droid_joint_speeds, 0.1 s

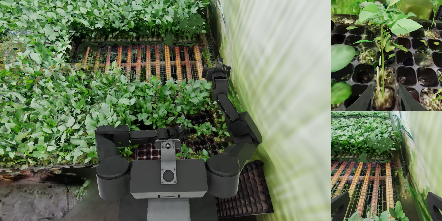R joints -51 35 33 -101 -35 -33 53, 604 -271 409, 98 -1 -21, -1 -100 1, 99. L joints 51 -21 -94 99 52 5 -15, 331 -129 103, 17 -88 -44, -98 -20 1, 31. Camera -184 8 1218, 53 -1 -85, -2 -100 -1

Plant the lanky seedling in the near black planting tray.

[0.00, 0.00, 0.00, 0.00, 0.00, 0.00, 0.00, 0.01, -0.01, 0.00, 0.01, -0.01, 0.00, -0.01, 0.00, 0.68]
